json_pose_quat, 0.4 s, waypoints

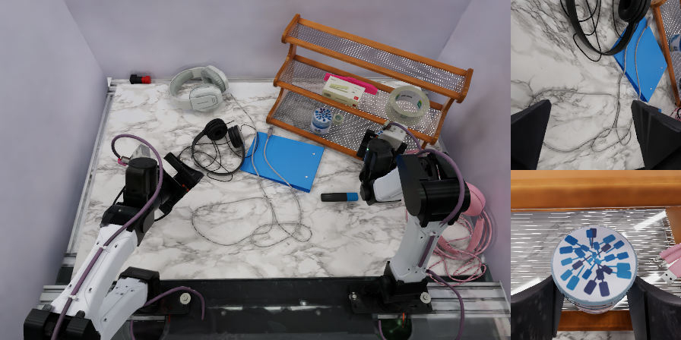R 440 -352 55, 86 -45 -25, -47 -88 1, 61. L 269 214 139, 77 -23 -60, 31 -69 66, 89. Camera -160 37 961, 50 0 -87, 0 -100 0
{"right": {"position": [0.440, -0.352, 0.055], "rotation": [0.151, 0.768, -0.186, 0.593], "gripper": 0.061}, "left": {"position": [0.269, 0.214, 0.139], "rotation": [0.263, 0.844, 0.296, 0.361], "gripper": 0.089}}

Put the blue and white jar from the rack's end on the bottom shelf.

{"right": {"position": [0.450, -0.354, 0.047], "rotation": [0.154, 0.761, -0.179, 0.604], "gripper": 0.045}, "left": {"position": [0.270, 0.214, 0.139], "rotation": [0.263, 0.844, 0.297, 0.362]}}
